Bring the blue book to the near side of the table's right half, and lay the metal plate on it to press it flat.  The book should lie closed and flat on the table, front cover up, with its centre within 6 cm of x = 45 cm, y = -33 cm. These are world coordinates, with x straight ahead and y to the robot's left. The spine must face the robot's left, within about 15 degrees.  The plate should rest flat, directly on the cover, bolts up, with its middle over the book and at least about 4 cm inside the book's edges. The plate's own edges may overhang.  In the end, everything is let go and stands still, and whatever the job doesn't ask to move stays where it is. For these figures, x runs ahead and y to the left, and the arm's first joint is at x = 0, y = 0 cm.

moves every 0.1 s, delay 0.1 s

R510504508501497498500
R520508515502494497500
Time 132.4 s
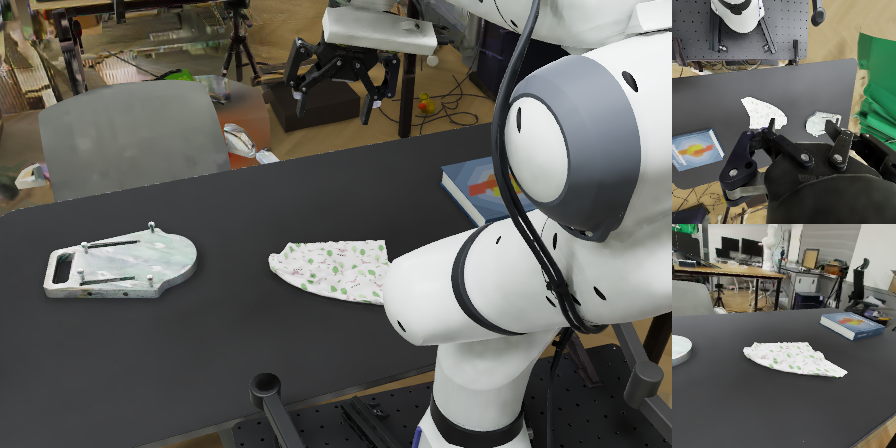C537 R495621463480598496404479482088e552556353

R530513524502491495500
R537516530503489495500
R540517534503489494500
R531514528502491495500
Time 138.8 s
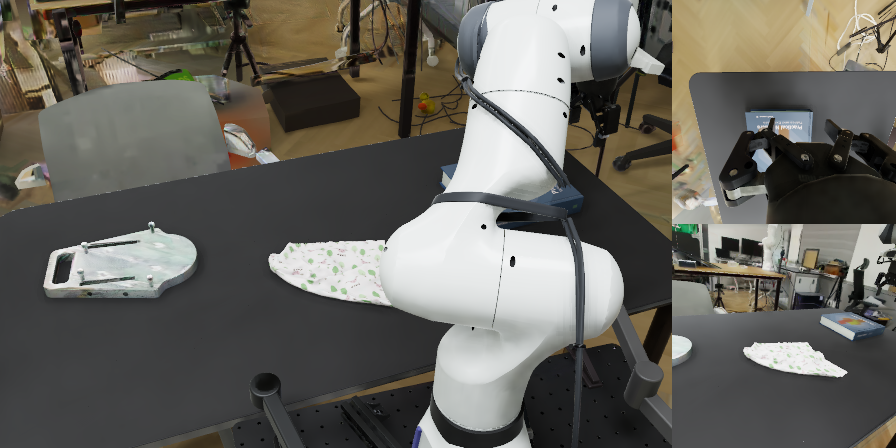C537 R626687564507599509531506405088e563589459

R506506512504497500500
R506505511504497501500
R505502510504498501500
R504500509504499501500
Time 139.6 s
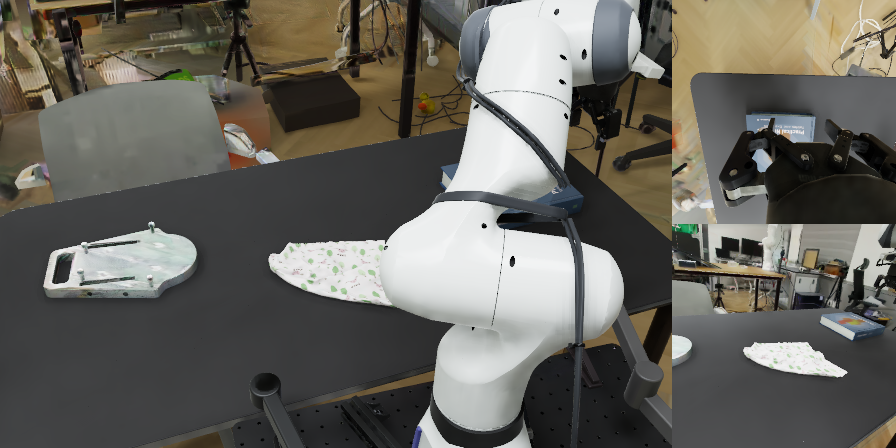C537 R627689567507599512534509406088e564590460

R502500505
R501501503
hold
hold
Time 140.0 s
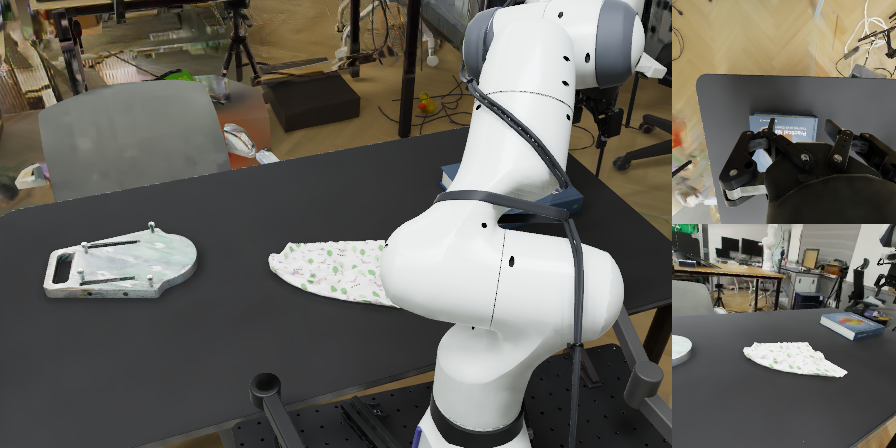C537 R628689568506599514534511407088e565591460

hold
hold
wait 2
R501514501500500499500
R503529503501499499500
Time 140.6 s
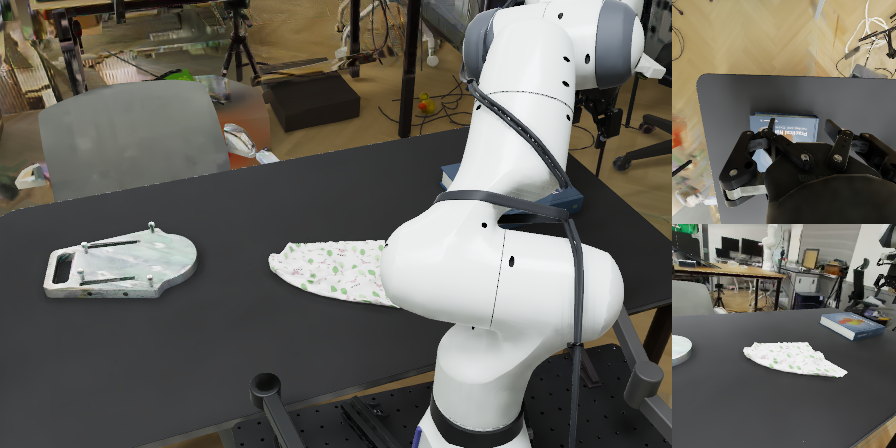C537 R628689568506599514534511407088e565592460

R502528503
R503536503502499499500
R504540504
R504540505503500499500
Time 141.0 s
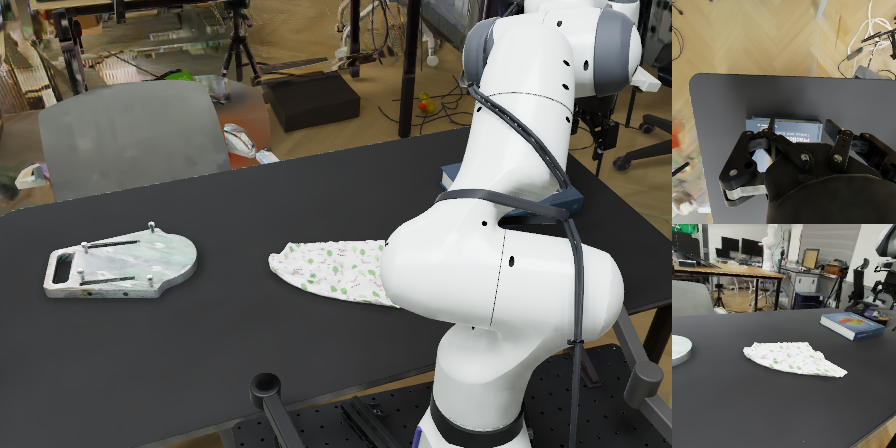C537 R629699569507599515535512407088e566596462

R504544504501500499500
R503546504500500500500
R502536504
R501535504499500501500
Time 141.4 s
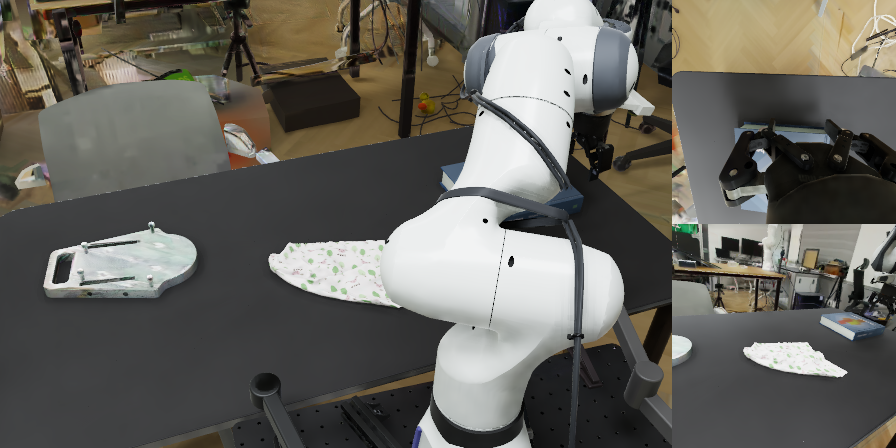C537 R629713569508599515535512407088e568603464

R500534504498500501500
R491528501
R482522497498501502500
R474512493497501502500
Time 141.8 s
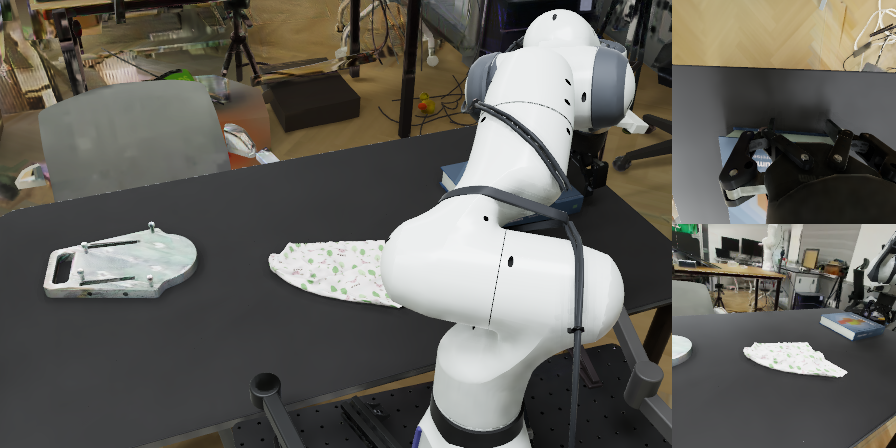C537 R627722569506599514536511407088e569609466

R470504490496502502500
R466500483493505503500
R460499476489507505500
R449500468487510506500
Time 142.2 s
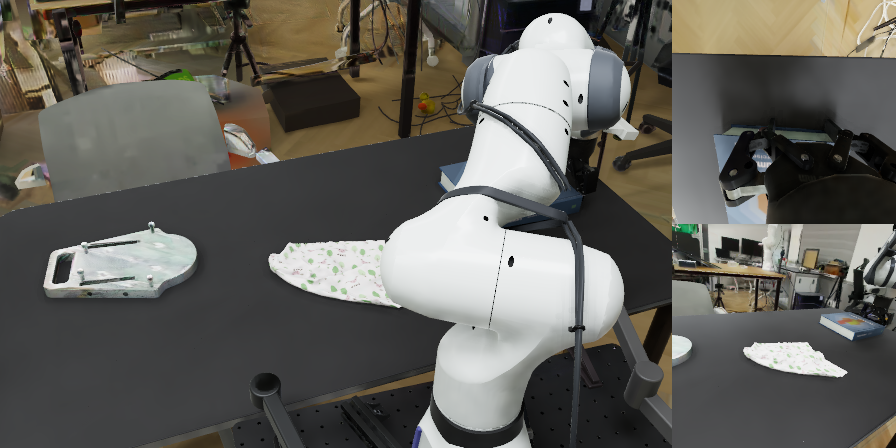C537 R623724568505599512534510406088e567609466

R442499462486512506500
R450498465488510505500
R448497462491512504500
R447495459493514503500
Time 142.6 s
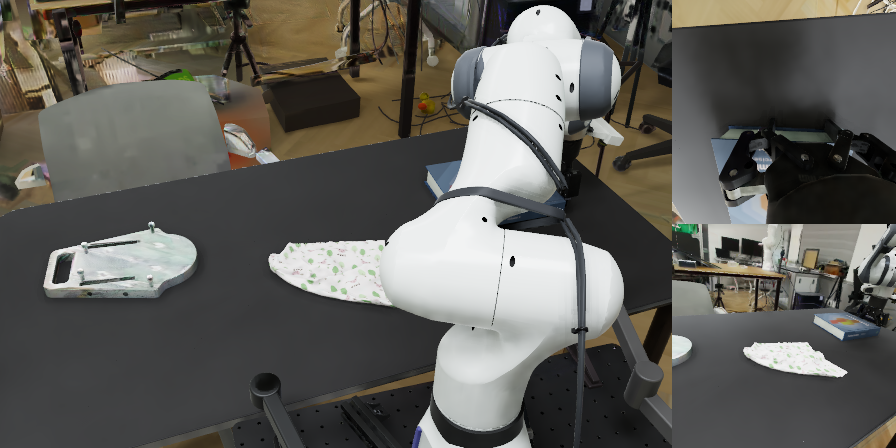C537 R613725564501600505525505403088e563605466

R453494461494513502500
R449493461495514502500
R446492460496516502500
R452492464497514501500
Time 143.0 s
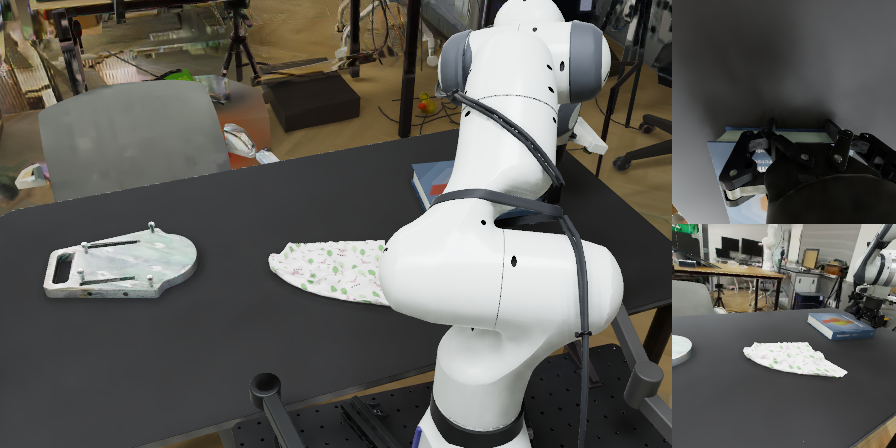C537 R603726558501600502514502401088e557599465

R449491464497516501500
R446491463497518501500
R455491468498515501500
R454491469498515501500
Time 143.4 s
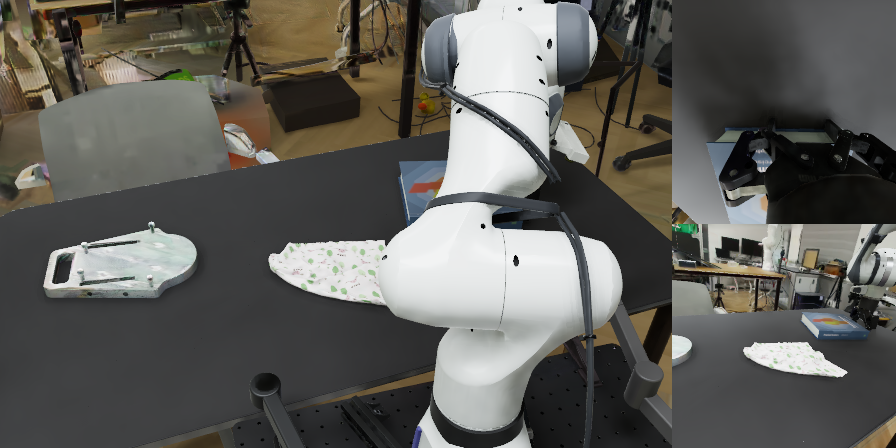C537 R594726553501600501502501400088e552593464

R455491470498516501500
R457491472498516501500
R459491474498515501500
R472490475499512501500e488476486
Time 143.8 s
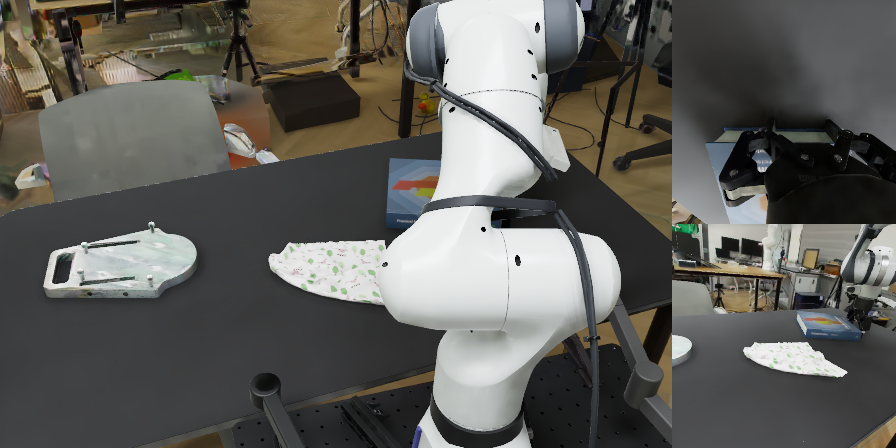C537 R583726548501600501488501401088e547588462

R485489476499510501500
R497468478499508501500
R503448480499506501500
R495429485499504501500
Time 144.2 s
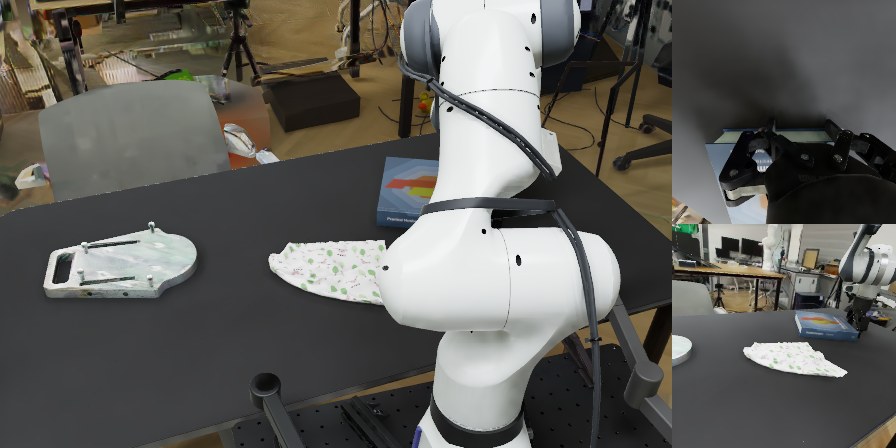C537 R582722547501600502482502402088e545584459

R486418487498503501500
R471417489497502500500
R461422491496502500500
R462438490496502499500
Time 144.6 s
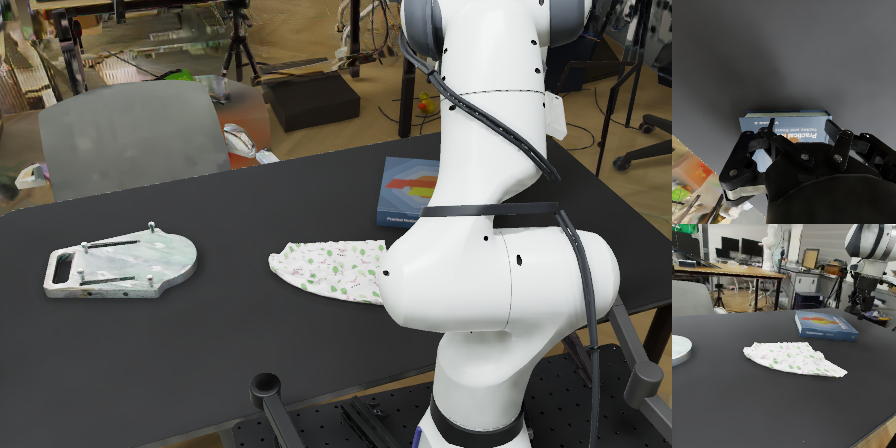C537 R579703550499600503481503402088e544575453

R470452488496502499500
R485472485496502499500
R496486483496503498500
R503495482495503498500
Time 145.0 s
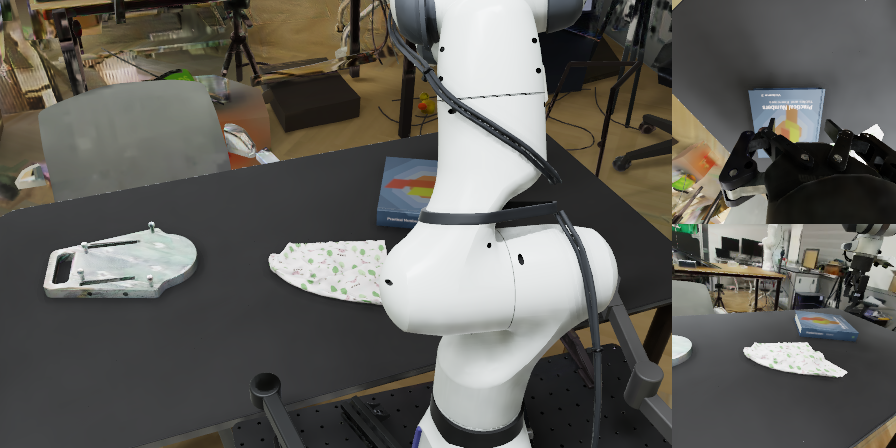C537 R568688552498600504481503402088e540569447

R504497482495503498500
R503497483496502498500
R503497484496502498500
R501497486497501498500
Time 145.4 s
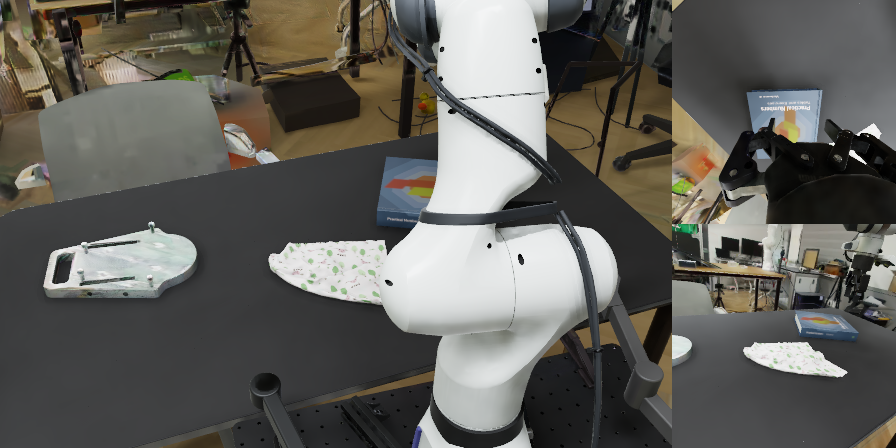C537 R569689550499600502480501402088e540568447

R499496490
R498496493
R498497496
R500498498
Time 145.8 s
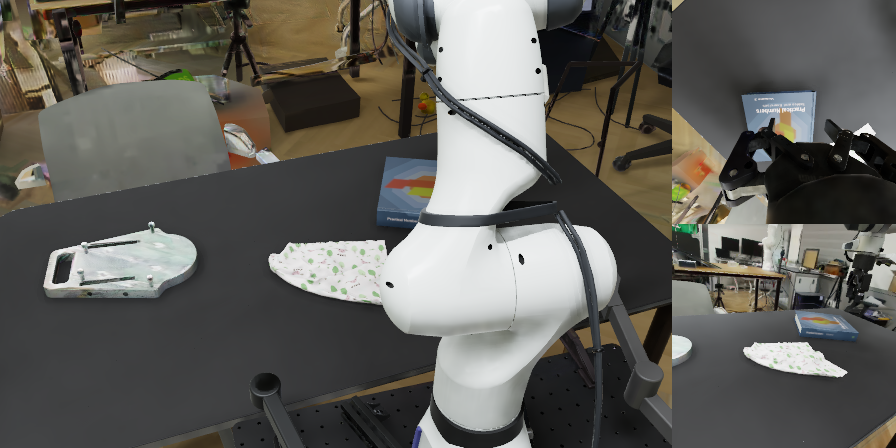C537 R569688547500600499479500402088e540567446

hold
hold
R501501502
R500501502
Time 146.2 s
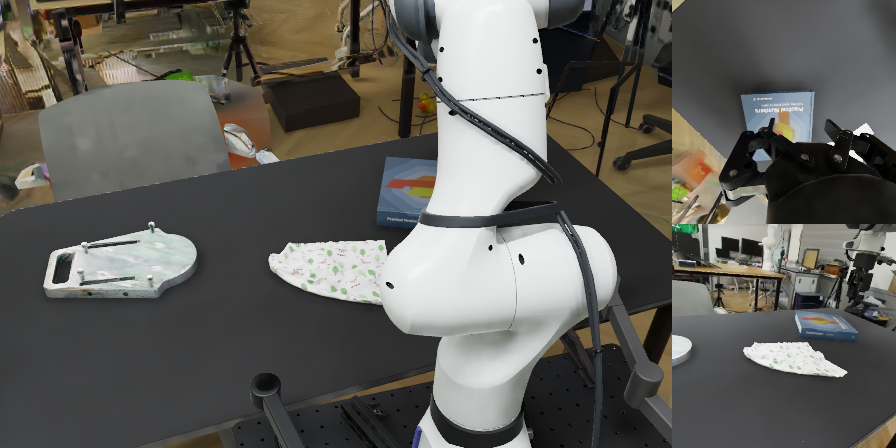C537 R569687547500600499479500402088e540567445

R500501502
R500501502
R500501502
R500501502
R500501502
R500501502
R500501502
R500501502
R500501502
R500501502
R487505509
R474508515
R476508515
R470510519
R468512521500501500500
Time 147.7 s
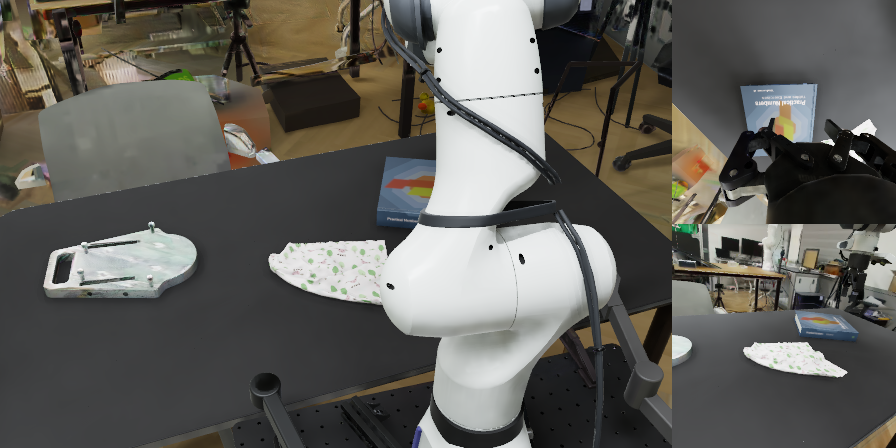C537 R563688549500600500481500402088e538568446

R463513524
R471511520
R470511521500501500500
R468511522
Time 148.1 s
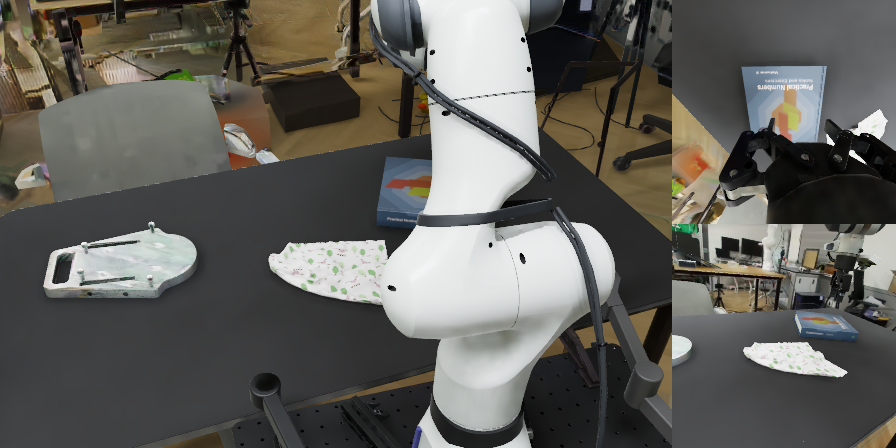C537 R552691554501600500482500402088e534572450

R463512524500500501500
R471510520
R469511520
R467511521
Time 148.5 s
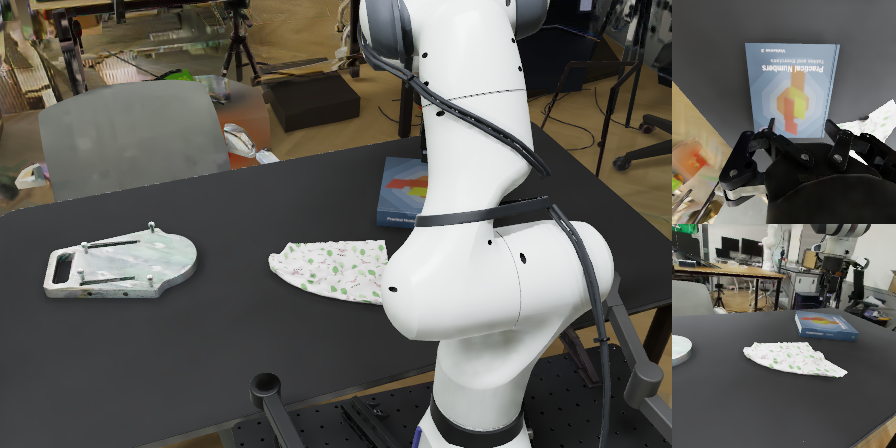C537 R542694560501600501484501401088e531575453

R462512524
R469510520
R467512521499501501500
R466514522
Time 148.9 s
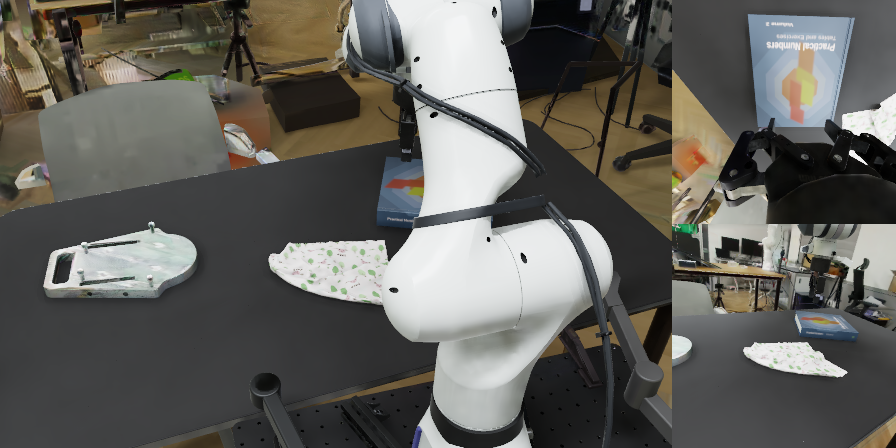C537 R533696564501600500484501401088e528580456

R462515524
R470513520
R470519520499501501500
R469524521
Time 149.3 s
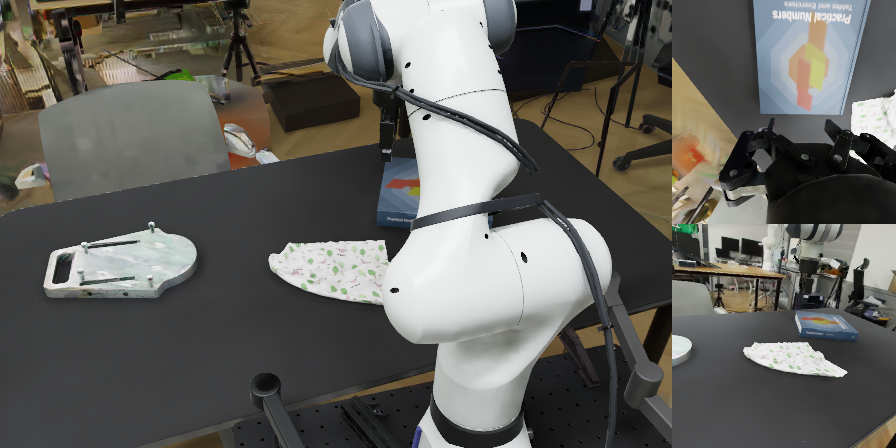C537 R523700569501600500485500401088e525586459

R471524520
R478534516
R485542513
R492536509
